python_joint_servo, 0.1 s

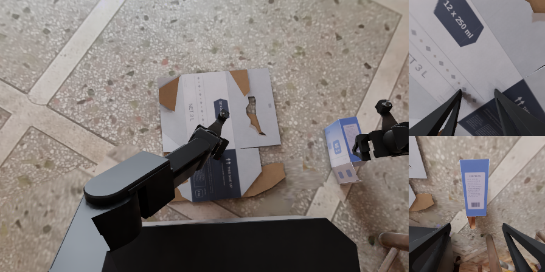R joints -48 61 88 -82 -85 -16 51, 355 -427 183, 0 0 -100, 9 -100 0, 94. L joints 38 -3 -89 41 63 14 -36, 429 0 25, 22 -15 -96, -56 -83 0, 59. Camera 226 64 950, 23 -5 -97, -5 -100 4
right.servo_j([-0.837, 1.068, 1.544, -1.427, -1.491, -0.281, 0.886])
right.gripper.move(0.094)
left.servo_j([0.670, -0.046, -1.550, 0.717, 1.094, 0.249, -0.631])
left.gripper.move(0.059)

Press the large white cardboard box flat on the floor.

right.servo_j([-0.820, 0.975, 1.554, -1.293, -1.478, -0.234, 0.861])
right.gripper.move(0.095)
left.servo_j([0.666, -0.037, -1.548, 0.693, 1.094, 0.238, -0.625])
left.gripper.move(0.060)
